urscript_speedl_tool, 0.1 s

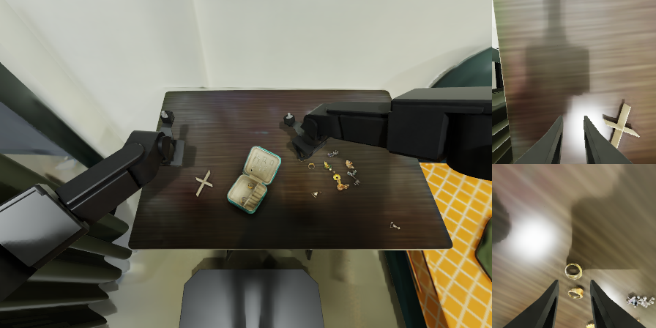R 190 602 382, 1 100 0, 77 -1 64, 33. L -208 549 337, 2 93 37, 100 0 -8, 21. Base. Camera 637, 0 87 50, 100 0 0

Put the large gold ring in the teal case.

speedl(in_tool([0.008, 0.000, 0.004, 0.02, 0.04, -0.03]), a=5) # right
rq_move(169) # right
speedl(in_tool([0.000, 0.000, 0.000, 0.00, 0.00, 0.00]), a=5) # left
rq_move(199) # left
set_base([0.000, 0.000, 0.00])
